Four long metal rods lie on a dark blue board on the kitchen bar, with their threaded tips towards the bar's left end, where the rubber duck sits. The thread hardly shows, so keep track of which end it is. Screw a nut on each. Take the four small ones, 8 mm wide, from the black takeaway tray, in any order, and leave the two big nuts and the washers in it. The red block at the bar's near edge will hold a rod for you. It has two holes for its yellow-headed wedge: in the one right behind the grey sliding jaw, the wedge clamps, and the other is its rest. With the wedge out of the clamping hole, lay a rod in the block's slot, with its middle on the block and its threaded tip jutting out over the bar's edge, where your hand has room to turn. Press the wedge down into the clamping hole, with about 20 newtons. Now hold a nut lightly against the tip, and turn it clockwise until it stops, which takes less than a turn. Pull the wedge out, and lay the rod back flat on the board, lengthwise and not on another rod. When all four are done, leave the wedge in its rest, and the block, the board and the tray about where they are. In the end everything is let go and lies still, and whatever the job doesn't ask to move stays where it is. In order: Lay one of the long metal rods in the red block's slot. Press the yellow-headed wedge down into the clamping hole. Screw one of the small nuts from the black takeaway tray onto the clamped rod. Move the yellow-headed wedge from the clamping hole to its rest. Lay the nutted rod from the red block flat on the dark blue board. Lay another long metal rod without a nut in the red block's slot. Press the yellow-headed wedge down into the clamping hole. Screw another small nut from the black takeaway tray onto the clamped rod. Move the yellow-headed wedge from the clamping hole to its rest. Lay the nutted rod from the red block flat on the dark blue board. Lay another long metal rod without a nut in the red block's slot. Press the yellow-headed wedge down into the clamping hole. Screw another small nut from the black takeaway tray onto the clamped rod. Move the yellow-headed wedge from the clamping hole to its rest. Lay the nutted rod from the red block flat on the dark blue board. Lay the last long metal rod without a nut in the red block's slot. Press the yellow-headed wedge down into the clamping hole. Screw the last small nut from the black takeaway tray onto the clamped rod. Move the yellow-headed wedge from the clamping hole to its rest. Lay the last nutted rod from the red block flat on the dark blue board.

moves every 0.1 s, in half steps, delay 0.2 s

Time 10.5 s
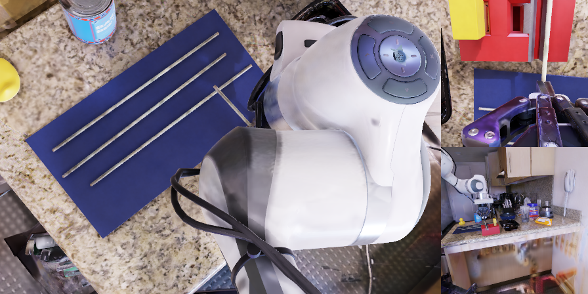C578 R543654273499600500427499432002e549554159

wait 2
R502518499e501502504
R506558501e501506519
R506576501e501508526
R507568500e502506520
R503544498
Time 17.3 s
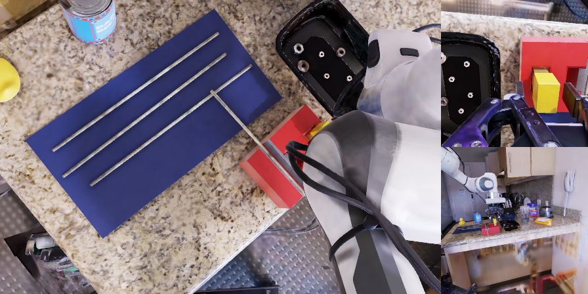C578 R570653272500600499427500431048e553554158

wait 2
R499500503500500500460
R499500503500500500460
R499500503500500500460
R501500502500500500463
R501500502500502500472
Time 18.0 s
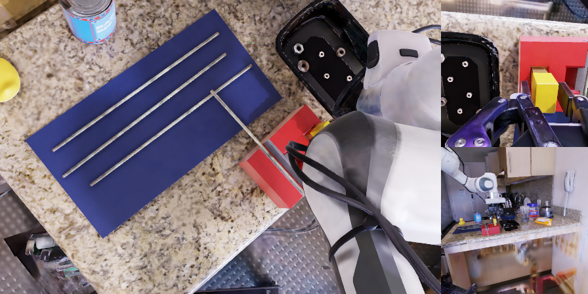C578 R569653272500600499427499431032e553554158

R501500502500500500477
R501500502500500500477
R501500502500500500477
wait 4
R501480502
R501460502
R501446502
R499436498
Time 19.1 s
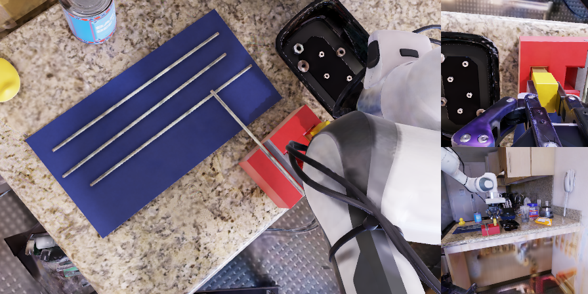C578 R569653272500600500427500432023e553554158

R498436497
R498440494
R484458480
R469474466
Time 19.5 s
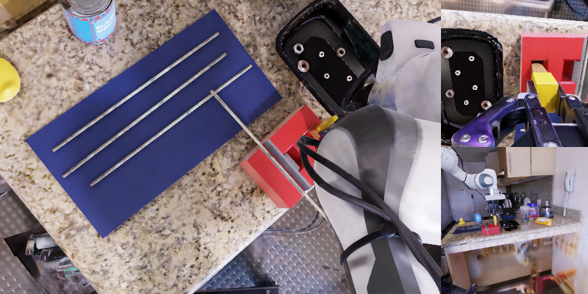C578 R569647273500600501427500432023e553553157

R453490450
R441502436
R454502444
R470498460
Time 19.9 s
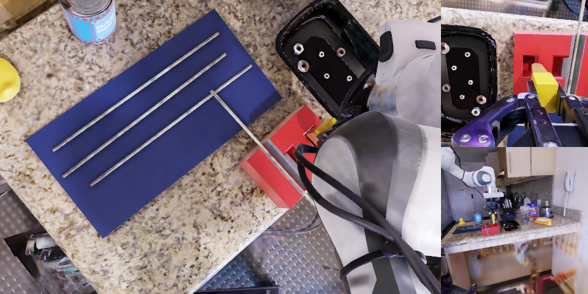C578 R566644271499600500428500430023e552552154

R486494476
R493492486502506499490
R494492492502506499490
R494492495502506499490
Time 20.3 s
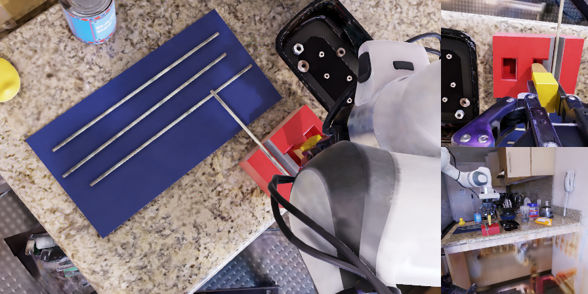C578 R562645265499600499429499430023e551552149

R495494496
R495496496
hold
hold
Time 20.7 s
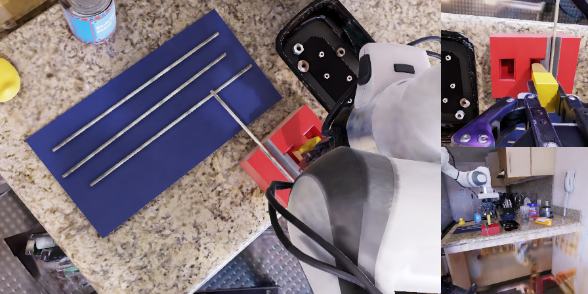C578 R561644265500600499427499432023e551552148

R504500499
R506500501
R506500501
hold
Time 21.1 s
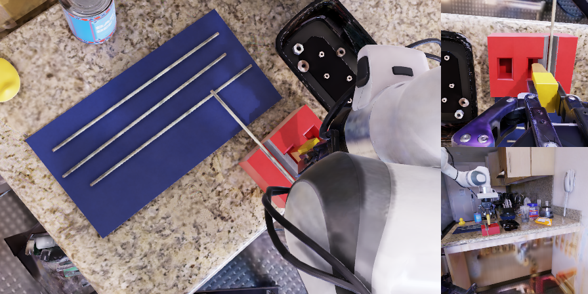C578 R561644264500600500427500432023e551551147

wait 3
R501510502
R503520501498498501490
R503534501
R503542501
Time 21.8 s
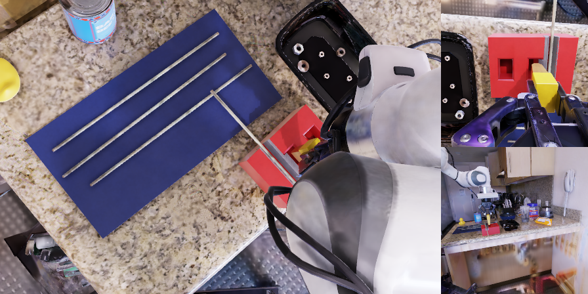C578 R561644264499600500426500432023e551551147

R501550504
R501552504
R499554503
R496556498
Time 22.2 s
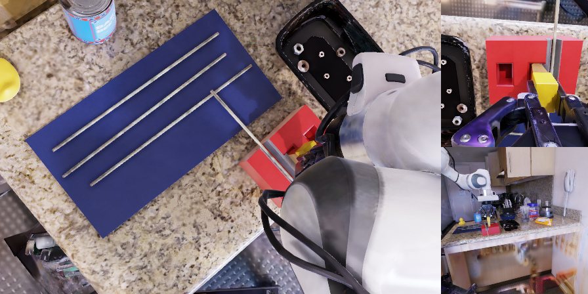C578 R561649264500600500426500433023e551552148

R497554499
R497552499
R496544498501498497490
R495536496503498493490
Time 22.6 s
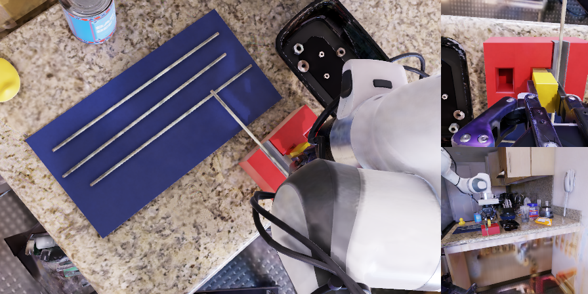C578 R561655264500600501426500433023e551552150

R497536495503498493490
R497536492
R501542494493500505490
R504548495485500513490
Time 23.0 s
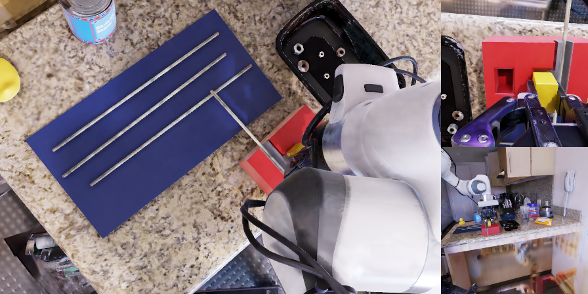C578 R561657265501600503427503432023e551552150

R504556495484500511490
R503562493484500511490
R502566492489500505490
R500570490493498500490
